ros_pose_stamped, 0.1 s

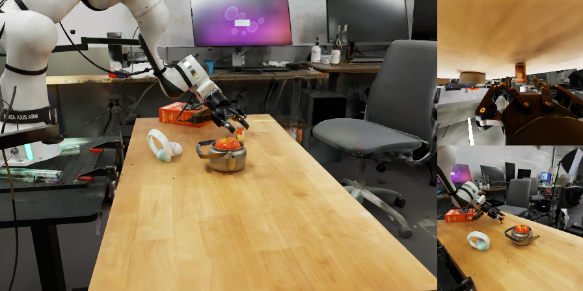R 627 210 46, 49 -70 -52, 82 57 0, 62. Camera 399 -1084 435, 11 94 -33, 99 -12 0
pose: {position: {x: 0.6265, y: 0.2097, z: 0.0458}, orientation: {x: 0.402, y: 0.772, z: -0.229, w: 0.436}}
gripper: {position: 0.0623}

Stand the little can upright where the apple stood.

pose: {position: {x: 0.6171, y: 0.2221, z: 0.0772}, orientation: {x: 0.402, y: 0.772, z: -0.230, w: 0.435}}
gripper: {position: 0.0649}
